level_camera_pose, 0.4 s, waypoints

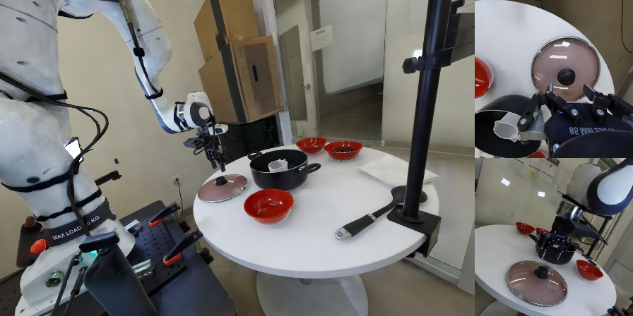R -159 295 743, -1 100 0, -61 -1 79, 75. Camera 399, -8 33 94, 97 23 0
R460574436499600500439499579075

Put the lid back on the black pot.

R458576436500600500439500580075
